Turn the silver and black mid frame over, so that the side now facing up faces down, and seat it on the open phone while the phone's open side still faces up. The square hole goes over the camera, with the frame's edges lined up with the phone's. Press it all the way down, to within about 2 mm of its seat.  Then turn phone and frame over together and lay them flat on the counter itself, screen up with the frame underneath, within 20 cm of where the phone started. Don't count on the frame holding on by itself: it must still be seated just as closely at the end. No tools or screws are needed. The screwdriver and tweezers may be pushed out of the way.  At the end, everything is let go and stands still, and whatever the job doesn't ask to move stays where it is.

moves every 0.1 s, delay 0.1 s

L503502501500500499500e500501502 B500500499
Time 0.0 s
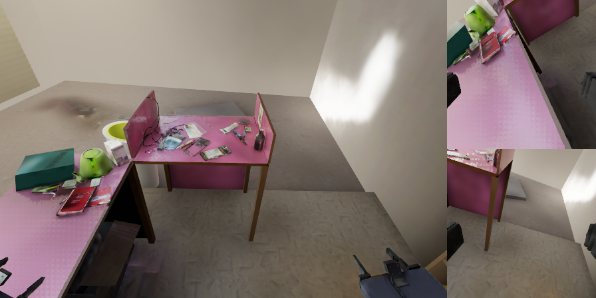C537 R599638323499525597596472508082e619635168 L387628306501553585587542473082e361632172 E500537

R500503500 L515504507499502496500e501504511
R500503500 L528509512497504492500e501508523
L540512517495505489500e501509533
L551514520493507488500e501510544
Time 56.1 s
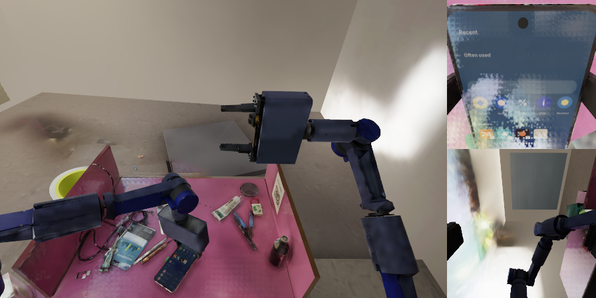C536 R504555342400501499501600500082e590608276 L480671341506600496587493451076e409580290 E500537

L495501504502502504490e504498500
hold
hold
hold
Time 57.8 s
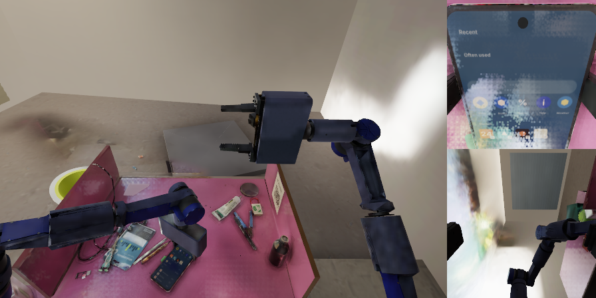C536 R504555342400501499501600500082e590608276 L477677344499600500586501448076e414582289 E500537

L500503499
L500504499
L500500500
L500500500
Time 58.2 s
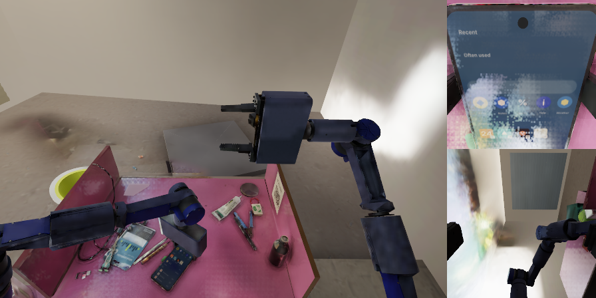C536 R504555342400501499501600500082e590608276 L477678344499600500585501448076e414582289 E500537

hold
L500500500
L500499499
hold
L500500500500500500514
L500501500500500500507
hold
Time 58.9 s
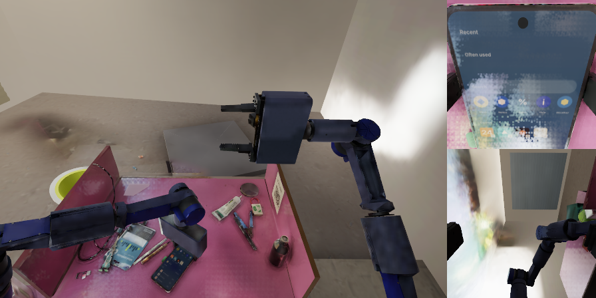C536 R504555342400501499501600500082e590608276 L477678344499600500585501448082e414582289 E500537

hold
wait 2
L500495500
L500490500
L500481500
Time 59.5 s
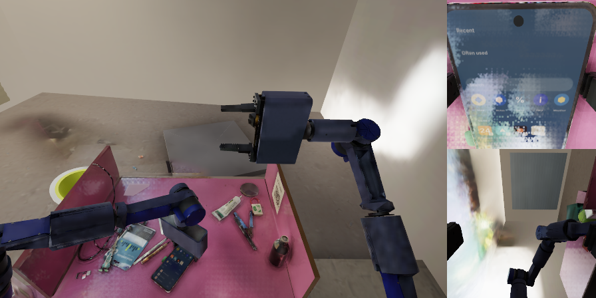C536 R504555342400501499501600500082e590608276 L478676343499600500585501448082e414581290 E500537

L499474500
L500471501
L500471501
L500479501
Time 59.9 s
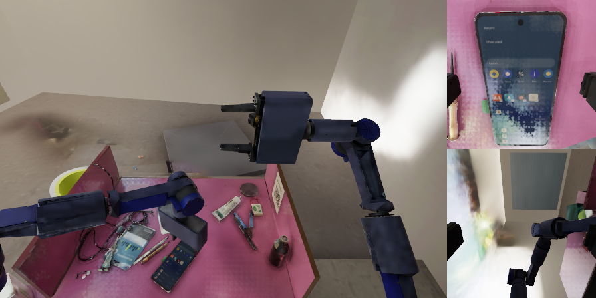C536 R504555342400501499501600500082e590608276 L478664343499600500585501448082e411576291 E500537

L500487501
L500494500
hold
hold
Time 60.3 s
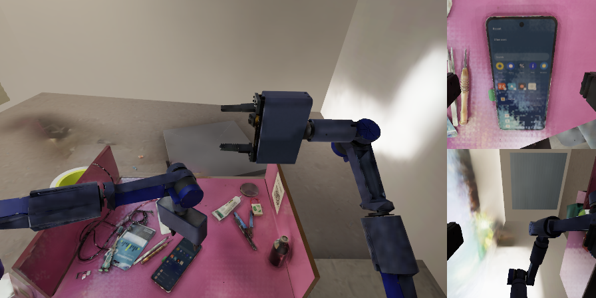C536 R504555342400501499501600500082e590608276 L478661344499600500585501448082e410573292 E500537

hold
hold
hold
hold
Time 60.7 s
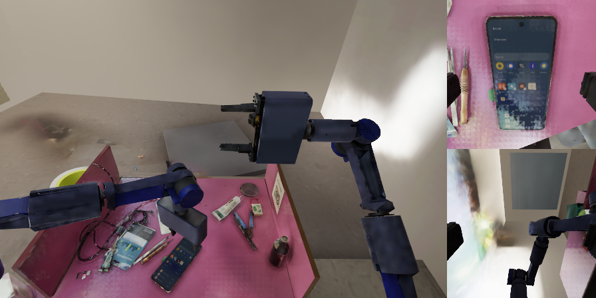C536 R504555342400501499501600500082e590608276 L478661344499600500585501448082e410573292 E500537

hold
hold
hold
hold
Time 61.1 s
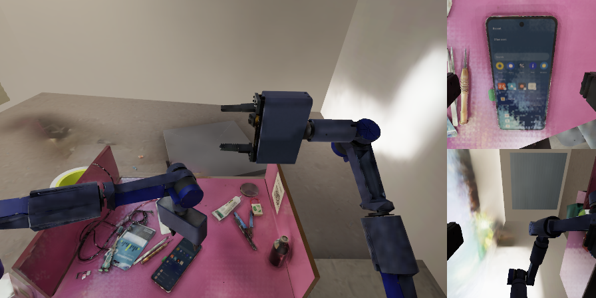C536 R504555342400501499501600500082e590608276 L478661344499600500585501448082e410573292 E500537

hold
hold
hold
hold
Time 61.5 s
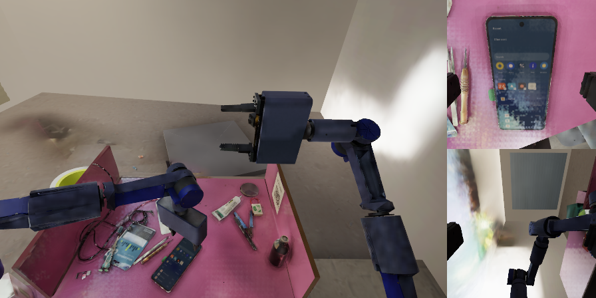C536 R504555342400501499501600500082e590608276 L478661344499600500585501448082e410573292 E500537

done
